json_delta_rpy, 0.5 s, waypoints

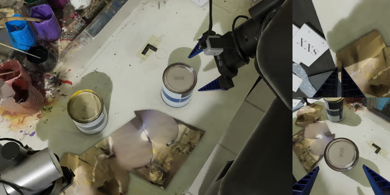R 262 -179 135, 47 53 -71, 75 -66 0, 103. L 387 286 18, 7 -2 -100, -26 -96 0, 9. Camera 139 222 937, 22 -30 -93, -81 -59 0

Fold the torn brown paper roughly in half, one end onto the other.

{"right": {"position": {"x": 0.2, "y": -0.1, "z": -0.1}}, "left": {"position": {"x": -0.7, "y": -0.9, "z": 17.9}, "rotation": {"roll": -0.6, "pitch": -1.5, "yaw": 0.0}, "grip": 0.00}}
